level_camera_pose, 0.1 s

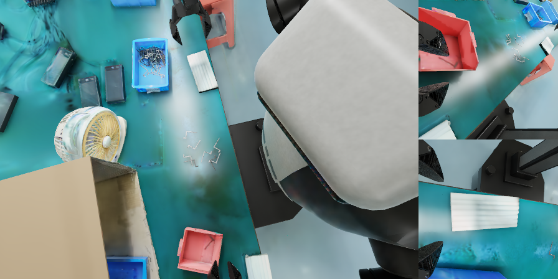R -58 819 554, 15 87 -47, -95 0 -31, 92. L 41 794 -230, -14 66 74, 91 38 -18, 43. Camera 872, 0 98 20, 100 0 0
R485705388515587453405500469092 L510699193486566574591538482043

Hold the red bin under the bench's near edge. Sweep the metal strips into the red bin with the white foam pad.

R487709383516587453405500469092 L510702197485566574591539484042
